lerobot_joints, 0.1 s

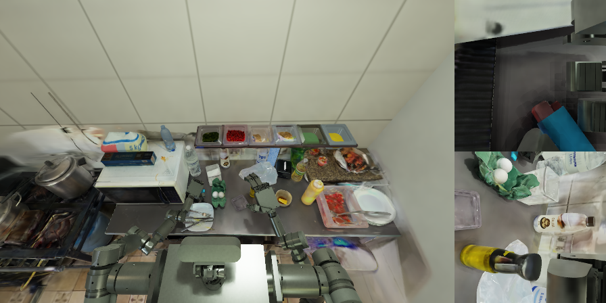R joints -116 92 -134 142 120 9 35, 406 -160 342, 44 45 -78, -90 18 -40, 122, tips -60 -29 152, -100 -166 147, -78 -189 142, -6 -90 63. L joints -114 -85 -57 39 -31 25 -140, 594 229 11, 5 25 -97, 98 16 9, 22, tips -56 91 120, -60 123 119, -30 131 118, -11 105 33. Camera -55 -61 1267, 64 3 -77, 2 -100 -3
{"right_j1.pos": -116.0, "right_j2.pos": 91.8, "right_j3.pos": -134.3, "right_j4.pos": 141.6, "right_j5.pos": 120.0, "right_j6.pos": 8.7, "right_j7.pos": 35.2, "right_grip.pos": 98, "right_thumb_x.pos": -60.2, "right_thumb_y.pos": -29.0, "right_thumb_z.pos": 151.7, "right_index_x.pos": -100.3, "right_index_y.pos": -166.1, "right_index_z.pos": 146.7, "right_middle_x.pos": -77.8, "right_middle_y.pos": -189.0, "right_middle_z.pos": 142.4, "right_ring_x.pos": -5.6, "right_ring_y.pos": -89.8, "right_ring_z.pos": 63.4, "left_j1.pos": -113.9, "left_j2.pos": -85.1, "left_j3.pos": -57.4, "left_j4.pos": 39.0, "left_j5.pos": -31.5, "left_j6.pos": 25.0, "left_j7.pos": -140.2, "left_grip.pos": 17, "left_thumb_x.pos": -56.5, "left_thumb_y.pos": 90.9, "left_thumb_z.pos": 119.9, "left_index_x.pos": -59.7, "left_index_y.pos": 123.3, "left_index_z.pos": 118.8, "left_middle_x.pos": -30.3, "left_middle_y.pos": 131.0, "left_middle_z.pos": 118.3, "left_ring_x.pos": -10.9, "left_ring_y.pos": 104.8, "left_ring_z.pos": 32.7}

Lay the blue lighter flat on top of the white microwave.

{"right_j1.pos": -115.8, "right_j2.pos": 91.8, "right_j3.pos": -134.4, "right_j4.pos": 141.2, "right_j5.pos": 120.1, "right_j6.pos": 8.9, "right_j7.pos": 35.2, "right_grip.pos": 100, "right_thumb_x.pos": -59.6, "right_thumb_y.pos": -29.8, "right_thumb_z.pos": 151.5, "right_index_x.pos": -99.9, "right_index_y.pos": -165.5, "right_index_z.pos": 146.8, "right_middle_x.pos": -77.6, "right_middle_y.pos": -188.8, "right_middle_z.pos": 142.4, "right_ring_x.pos": -5.5, "right_ring_y.pos": -89.9, "right_ring_z.pos": 63.8, "left_j1.pos": -113.2, "left_j2.pos": -84.7, "left_j3.pos": -57.8, "left_j4.pos": 40.9, "left_j5.pos": -32.2, "left_j6.pos": 24.0, "left_j7.pos": -139.4, "left_grip.pos": 16, "left_thumb_x.pos": -56.6, "left_thumb_y.pos": 90.4, "left_thumb_z.pos": 120.5, "left_index_x.pos": -59.6, "left_index_y.pos": 123.3, "left_index_z.pos": 118.8, "left_middle_x.pos": -30.3, "left_middle_y.pos": 131.0, "left_middle_z.pos": 118.3, "left_ring_x.pos": -11.1, "left_ring_y.pos": 104.8, "left_ring_z.pos": 32.2}
